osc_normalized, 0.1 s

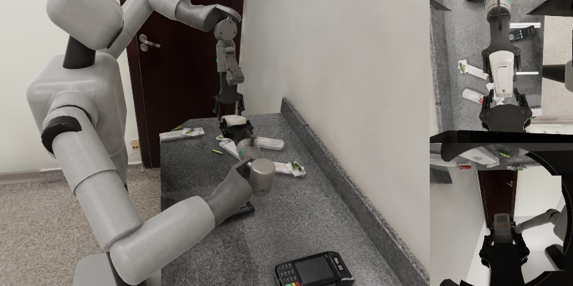R 409 -49 206, -1 100 3, -100 -1 0, 49. L 408 -3 200, 0 -33 -94, -100 1 0, 58. Camera 190 -812 666, 17 81 -56, 98 -20 1

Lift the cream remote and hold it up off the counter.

[0.000, 0.000, 0.000, 0.000, 0.000, 0.000, 0.18, 0.000, 0.000, 0.000, 0.000, 0.000, 0.000, -0.66]
